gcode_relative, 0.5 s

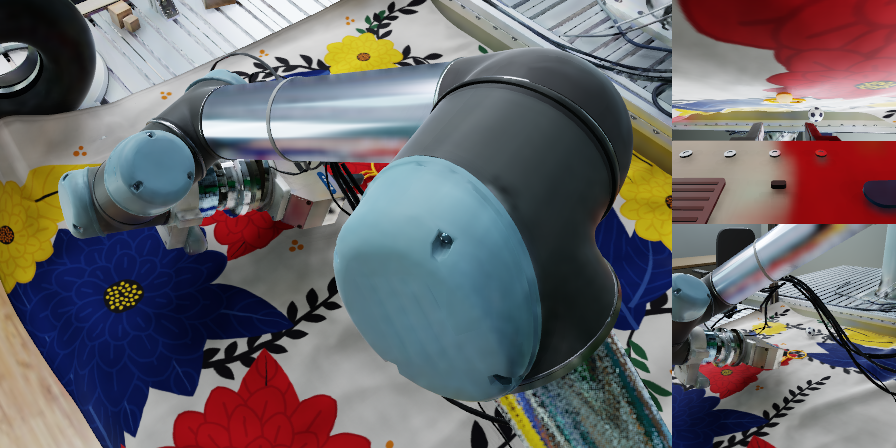R 571 5 41, -15 -93 -34, 99 -16 0, 38. Camera 129 401 708, 45 -39 -80, -63 -77 2

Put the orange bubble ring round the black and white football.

G91 G1 X-1.1 Y-6.5 Z9.2 A20.6 B-3.3 C-0.1 S39.5
